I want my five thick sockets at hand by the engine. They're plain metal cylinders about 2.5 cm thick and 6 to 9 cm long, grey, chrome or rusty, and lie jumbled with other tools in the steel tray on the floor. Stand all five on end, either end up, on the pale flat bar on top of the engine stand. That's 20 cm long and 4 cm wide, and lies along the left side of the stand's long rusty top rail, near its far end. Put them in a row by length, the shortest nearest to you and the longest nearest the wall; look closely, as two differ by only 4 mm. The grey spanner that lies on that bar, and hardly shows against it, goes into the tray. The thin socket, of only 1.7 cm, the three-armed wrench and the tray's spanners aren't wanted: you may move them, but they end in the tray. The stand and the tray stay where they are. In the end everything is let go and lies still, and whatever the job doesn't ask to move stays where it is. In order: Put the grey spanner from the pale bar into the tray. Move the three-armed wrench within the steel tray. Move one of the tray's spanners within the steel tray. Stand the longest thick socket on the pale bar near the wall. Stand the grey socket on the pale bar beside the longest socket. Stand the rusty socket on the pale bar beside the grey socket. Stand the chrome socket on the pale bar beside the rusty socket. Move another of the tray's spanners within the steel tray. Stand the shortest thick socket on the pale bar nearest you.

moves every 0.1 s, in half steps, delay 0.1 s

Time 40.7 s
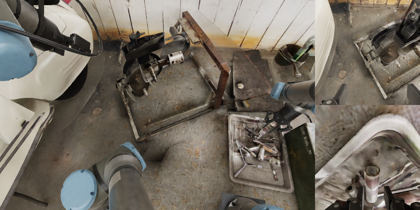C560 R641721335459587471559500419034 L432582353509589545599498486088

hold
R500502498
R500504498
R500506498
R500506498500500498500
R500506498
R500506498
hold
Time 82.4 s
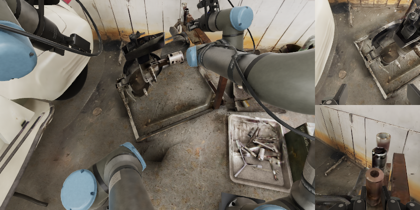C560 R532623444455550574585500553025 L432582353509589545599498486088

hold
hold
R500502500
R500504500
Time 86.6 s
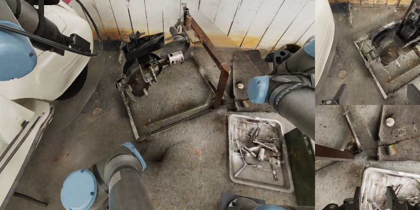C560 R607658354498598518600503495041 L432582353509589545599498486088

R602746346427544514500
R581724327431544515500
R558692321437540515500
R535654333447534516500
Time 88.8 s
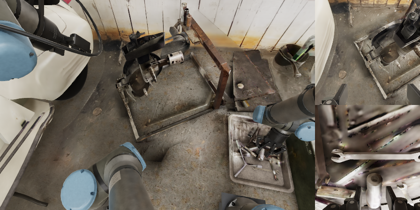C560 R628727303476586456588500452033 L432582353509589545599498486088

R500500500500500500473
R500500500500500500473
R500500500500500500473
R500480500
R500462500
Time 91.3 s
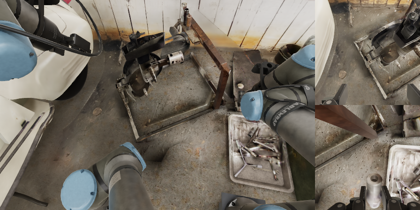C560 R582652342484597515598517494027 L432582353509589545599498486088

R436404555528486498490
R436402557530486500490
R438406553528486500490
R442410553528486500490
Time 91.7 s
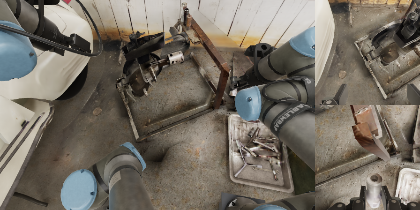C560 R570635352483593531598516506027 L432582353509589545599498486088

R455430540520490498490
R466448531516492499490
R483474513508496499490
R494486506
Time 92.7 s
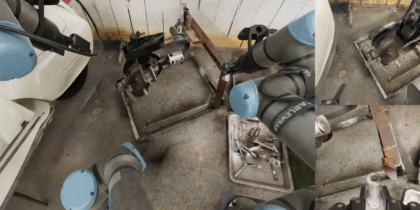C560 R561622361480588543598515515027 L432582353509589545599498486088

R448474636525484508490
R437474667533480508490
R432480688539476507490
R431490694541476507490
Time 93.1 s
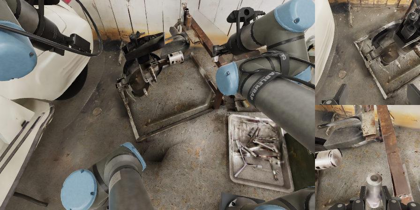C560 R552617386471579554595515528027 L432582353509589545599498486088

R434502690542476505490
R441514673542478503490
R451524650540480501490
R461528621534482501490
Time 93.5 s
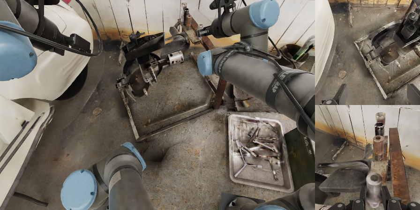C560 R540617419460561568589508545027 L432582353509589545599498486088

R471526589526486500490
R484520553516492499490
R494510523508496499490
R500504506
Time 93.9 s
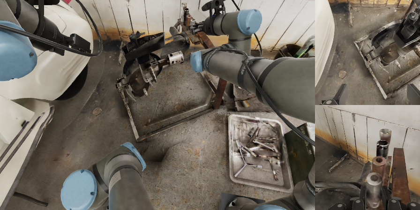C560 R535621434455550573585500552027 L432582353509589545599498486088

hold
R502504502
hold
hold
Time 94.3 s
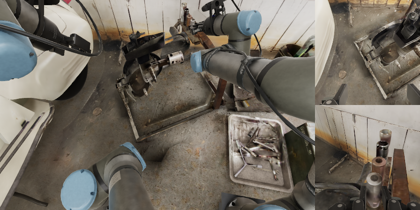C560 R535621435454550574585500553027 L432582353509589545599498486088

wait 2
R500502500
R500504500
R500504500
R500506498
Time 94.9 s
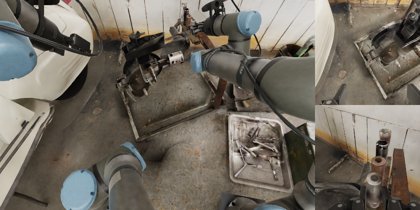C560 R535621435454550574585500553027 L432582353509589545599498486088

R500506498
R500508498
R500508500
R500508500
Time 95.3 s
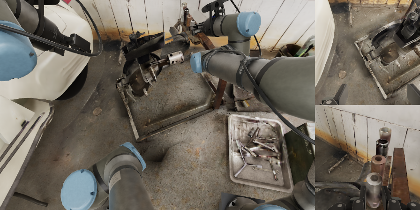C560 R535622435454550574585500553027 L432582353509589545599498486088

R500506500
R500504498
R500504498
R500504498
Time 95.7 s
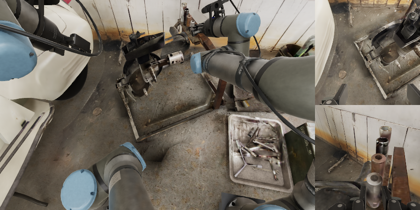C560 R535623435454550574585500553027 L432582353509589545599498486088

R500504500
R500504500
R500504500
R500504500
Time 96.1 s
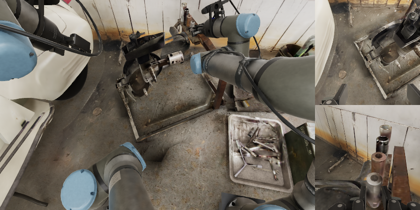C560 R535624435454550574585500553027 L432582353509589545599498486088

R500504500
R500504500
R500504500
R500506500
R500500500
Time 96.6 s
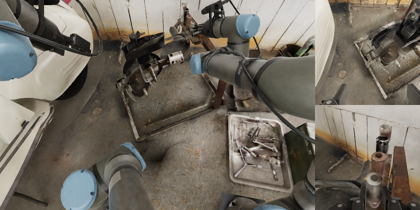C560 R535624435454549574585500553027 L432582353509589545599498486088

hold
hold
R500498500
R500496500
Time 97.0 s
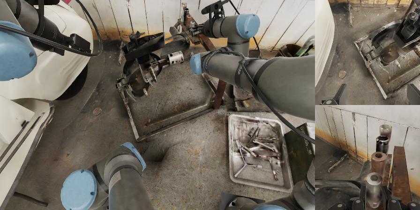C560 R535624435454549574585500553027 L432582353509589545599498486088

R500494500
R500494500
R500494500502500500517
R500494500502500500517
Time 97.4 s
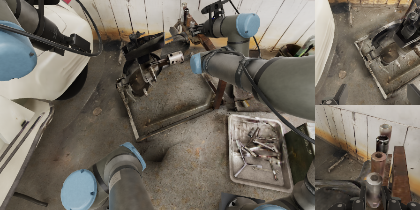C560 R535624435454550573585500553027 L432582353509589545599498486088

R500494500502500500517
R500498500500500500511
hold
hold
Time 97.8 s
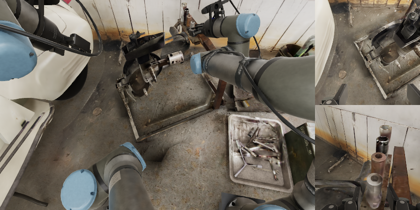C560 R535623435454550574585500553044 L432582353509589545599498486088

hold
R511492489
R544482452496504498500
R590470399492510495500
R629468346485514493500
R648476306483516491500
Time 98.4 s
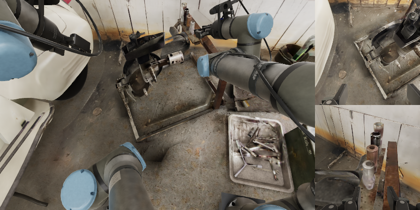C560 R545620423458553574587500550044 L432582353509589545599498486088

R649496278481516491500
R637514267483516491500
R614532283485516493500
R585538321488512495500
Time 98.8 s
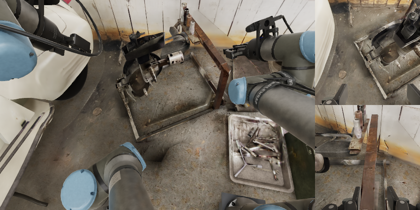C560 R571619384468563571591500541044 L432582353509589545599498486088

R551532384492508497500
R522516448
R505508488
hold
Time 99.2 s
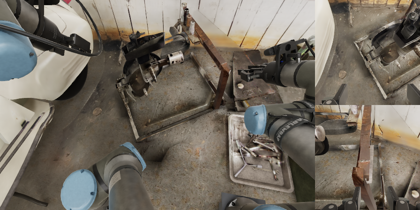C560 R580623364473566570593500537044 L432582353509589545599498486088

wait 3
R508520501494504500500
R526568502482516505500
R554636500465532511500
R581702488449550514500
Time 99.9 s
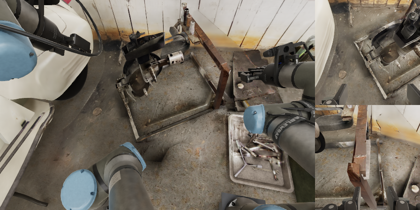C560 R583631365475570567595504531044 L432582353509589545599498486088

R602746464439562515500
R613774429433572515500
R612778393431578513500
R570676420454550508500
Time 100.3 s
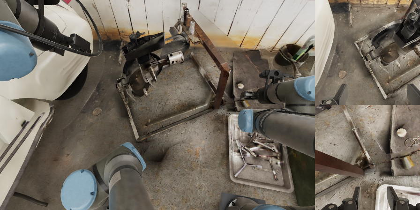C560 R601675356490590542598517487044 L432582353509589545599498486088

R561660403456548503500
R559660383456550501500
R570696344446564500500
R548642370458550497500
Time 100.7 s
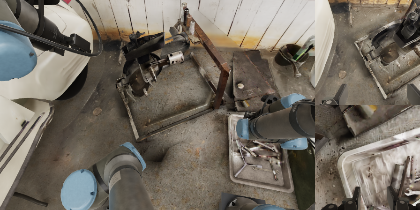C560 R613708336497599515586510450044 L432582353509589545599498486088

R527586414474530498500
R511536459488514499500
R503510488
hold
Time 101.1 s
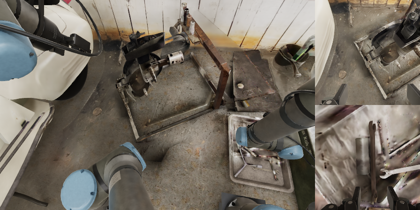C560 R618723322500600499576500434044 L432582353509589545599498486088

hold
hold
R500512500
R498532500
R498542500
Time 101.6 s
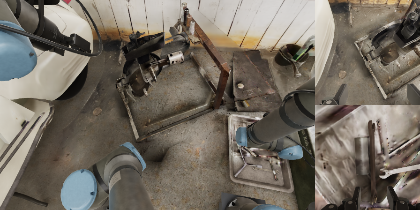C560 R618725322500600499575500434044 L432582353509589545599498486088

R498528500
R500510500
hold
hold
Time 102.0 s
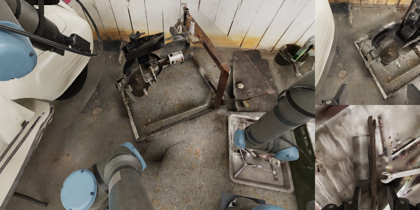C560 R618729321500600499575500434044 L432582353509589545599498486088

hold
R500500500500500500460
R500500500500500500460
R500500500500500500460
R500500500500500500474
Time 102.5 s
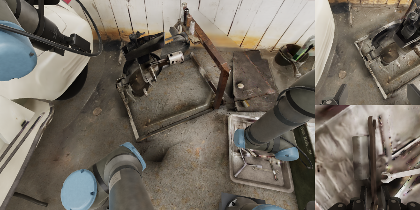C560 R618729321500600499575500434018 L432582353509589545599498486088

R500500500500500500490
R500500500500500500495
R500500500500500500495
R500500500500500500495
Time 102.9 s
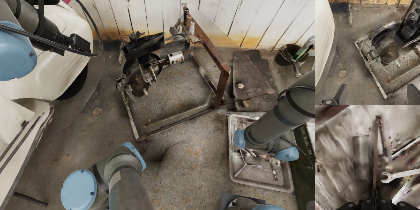C560 R618729321500600499575500434005 L432582353509589545599498486088

R506488496
R511478491
R513478489
R509488491
R508494493
R506496496
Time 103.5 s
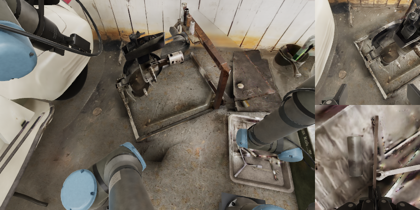C560 R620726320500600499575500434005 L432582353509589545599498486088

R506496498
R504496498
R506496496
R506496496
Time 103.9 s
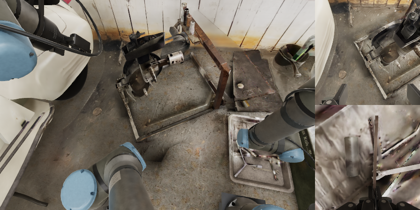C560 R621726319500600499575500434005 L432582353509589545599498486088

R506496496
R504496498
R504496498
R504496498
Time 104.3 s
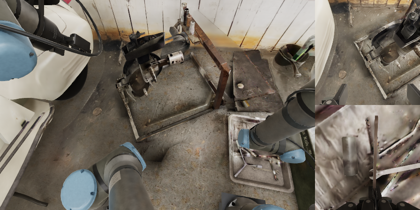C560 R622725318500600499575500434005 L432582353509589545599498486088

R506496498
R506496496
R506496496
R504496498
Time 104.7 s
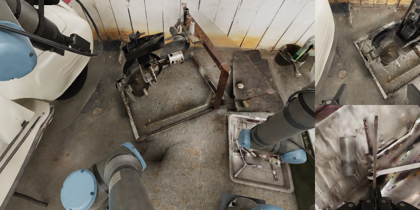C560 R622725318500600499575500434005 L432582353509589545599498486088

hold
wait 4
R508508493
R523522480
R528528474
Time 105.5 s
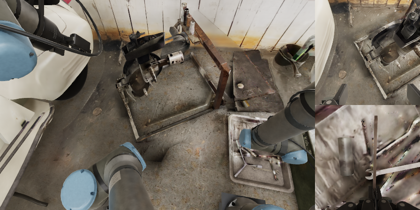C560 R624725317500600499575500434005 L432582353509589545599498486088

R517520483
R504506496
hold
hold
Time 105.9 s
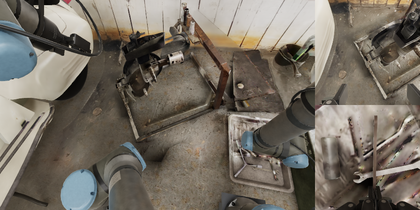C560 R627728314500600499575500434005 L432582353509589545599498486088

hold
R500502500500500500535
R500502500500500500535
R500502500500500500534
R500500500500500500522
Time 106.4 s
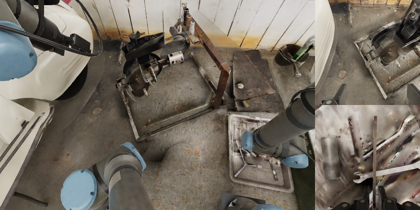C560 R627728314500600499575500434023 L432582353509589545599498486088

R500500500500500500509
hold
R500480502
R500462502
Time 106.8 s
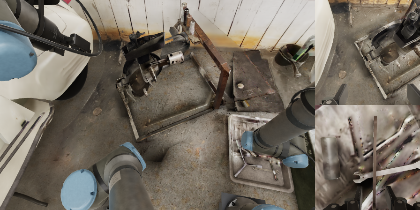C560 R627728314500600499575500434039 L432582353509589545599498486088

R499454510492500507500
R497464516485498513500
R496470530477498520500
R494472533474496522500
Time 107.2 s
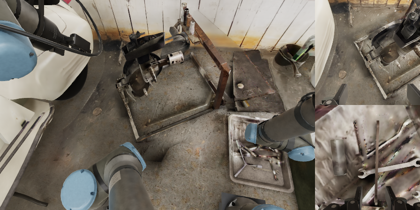C560 R626722316494600493576500435039 L432582353509589545599498486088

R494478531475498520500
R496482522481498515500
R499490510490500507500
R500496504
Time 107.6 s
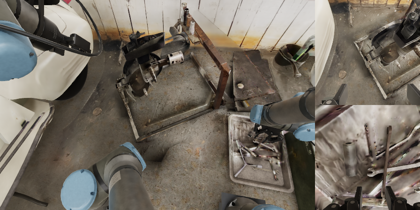C560 R625718321484596479577499436039 L432582353509589545599498486088

hold
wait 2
R500502506498500502500
R498510520491500509500
R493516539483500517500
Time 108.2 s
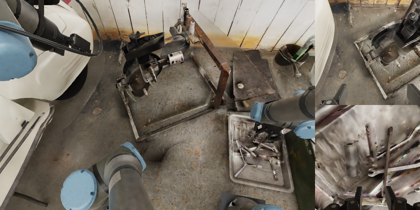C560 R625718322482596477577499436039 L432582353509589545599498486088

R492520551476500522500
R490516553476500522500
R491512545477500520500
R494506529485500515500
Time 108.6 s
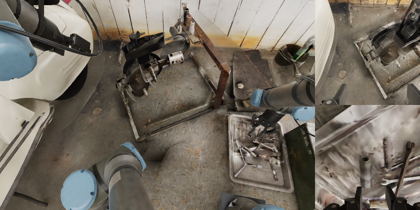C560 R624721331471589464577499436039 L432582353509589545599498486088

R497504512493500509500
hold
hold
hold
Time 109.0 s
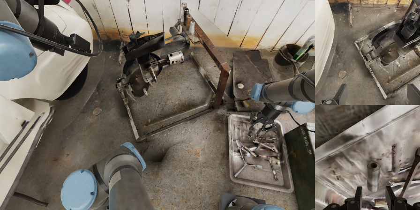C560 R623721334466585460577500436039 L432582353509589545599498486088

hold
R500512498
R500536498500502500500
R500544498
R500530500
R500508502
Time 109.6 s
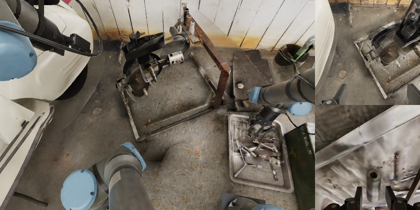C560 R623727333466585460576500435039 L432582353509589545599498486088

hold
hold
hold
R500500502500502498461
R500500502500502500461
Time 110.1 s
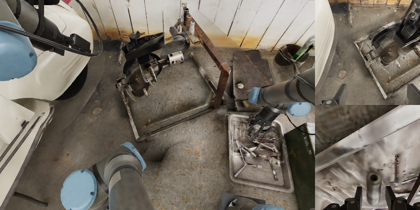C560 R623727334466585460576500435038 L432582353509589545599498486088

R500500500500502500463
R500498500500500500477
R500500498500500500476
R500500500500500500476
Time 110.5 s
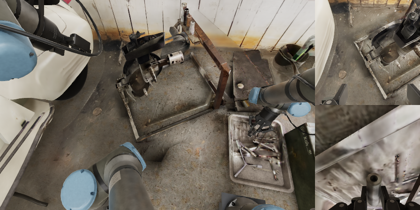C560 R623727334466585461576500435023 L432582353509589545599498486088

R500480500
R500460500
R496442500500498500490
R490440503502498500490
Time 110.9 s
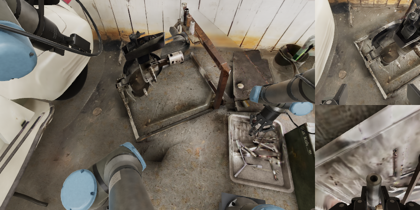C560 R623723334466585461576500435023 L432582353509589545599498486088

R471432508514490499490
R455426515524484498490
R435416521534478497490
R428412526536478497490
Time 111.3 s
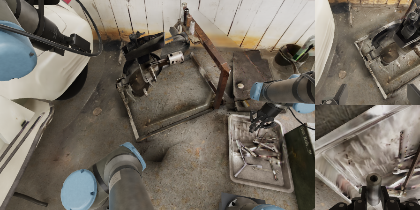C560 R617711335469589467580506440023 L432582353509589545599498486088

R422408526540478497490
R422408528540476497490
R422408526538476497490
R420408526538476497490
